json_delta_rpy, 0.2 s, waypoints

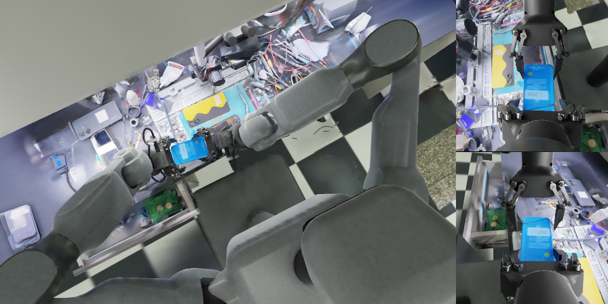R 371 110 85, 22 56 -80, 98 -14 17, 70. L 377 165 87, 10 -39 -91, -98 14 -17, 89. Camera 186 84 1144, 12 -6 -99, -44 -90 0

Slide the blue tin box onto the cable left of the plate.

{"right": {"position": {"x": 0.0, "y": 0.1, "z": 0.1}, "rotation": {"roll": 0.1, "pitch": 0.1, "yaw": 0.0}, "grip": 0.51}, "left": {"position": {"x": -0.2, "y": 0.2, "z": -0.4}, "rotation": {"roll": 0.1, "pitch": 0.0, "yaw": 0.0}, "grip": 1.00}}
